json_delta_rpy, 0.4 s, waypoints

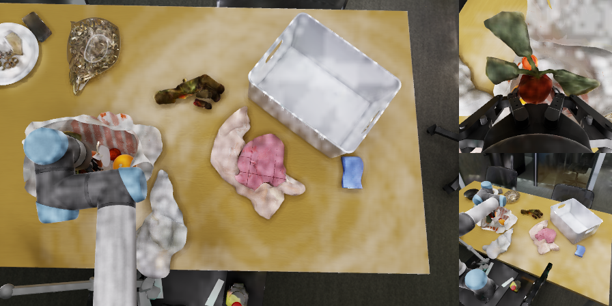R 490 315 130, 2 10 -99, 66 75 9, 65. Camera 420 -98 1050, 17 2 -99, 16 -99 1

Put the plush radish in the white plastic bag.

{"arm": {"position": {"x": 2.6, "y": -1.3, "z": -53.8}, "rotation": {"roll": -0.2, "pitch": 0.3, "yaw": -0.3}, "grip": 0.29}}
